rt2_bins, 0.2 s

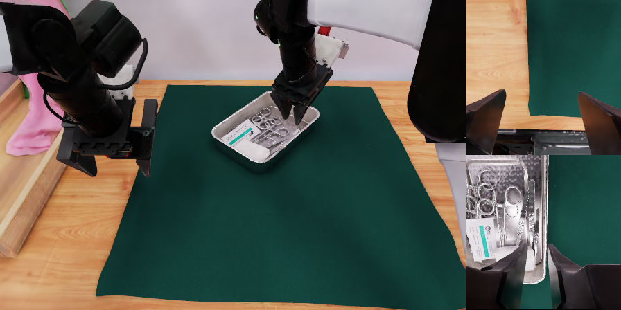R 440 -120 105, 33 -24 -91, -65 -76 -3, 25. L 265 184 132, 36 1 -93, 1 -100 -1, 86. Camera -69 -10 494, 71 2 -70, 2 -100 -1

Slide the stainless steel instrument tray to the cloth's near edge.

0 125 126 116 132 131 128 184 128 128 128 128 128 128 0
